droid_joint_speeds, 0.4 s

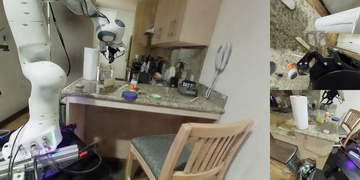R joints 2 -12 14 -130 52 139 9, 550 240 221, 34 59 -73, 36 64 68, 45. Camera -199 -658 336, 75 60 -28, 65 -75 15

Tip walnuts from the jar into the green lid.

[0.02, 0.12, 0.12, 0.13, -0.23, 0.06, 0.29, 0.49]
